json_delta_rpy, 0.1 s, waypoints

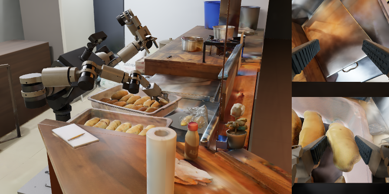R 563 55 77, 33 65 -69, 94 -18 28, 51. L 357 462 295, 54 3 -84, -50 -79 -35, 76. Camera 1081 -1675 763, -32 88 -34, 94 34 0

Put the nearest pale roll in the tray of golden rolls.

{"right": {"position": {"x": 1.0, "y": -2.0, "z": -16.4}, "rotation": {"roll": -0.7, "pitch": 0.1, "yaw": 0.6}, "grip": 0.65}}
